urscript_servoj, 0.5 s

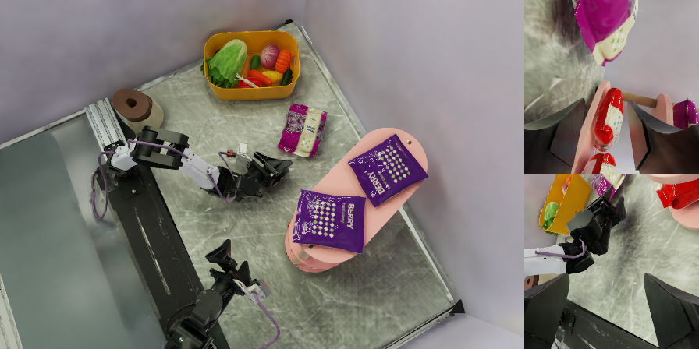R joints 29 35 38 -20 0 43, 218 -148 247, 82 48 -30, 19 -74 -65, 83. L joints -42 126 62 40 -55 -112, 475 59 69, 93 29 -23, 21 10 97, 48. Camera 220 -285 1372, 13 26 -96, 90 -45 0
servoj([0.5015, 0.6115, 0.6630, -0.3564, -0.0078, 0.7487]) # right
rq_move(5) # right
servoj([-0.7320, 2.2034, 1.0791, 0.6943, -0.9673, -1.9576]) # left
rq_move(112) # left

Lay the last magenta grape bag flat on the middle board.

rq_move(0) # right
servoj([-0.6327, 2.2660, 1.0608, 0.7857, -0.8996, -1.8711]) # left
rq_move(114) # left
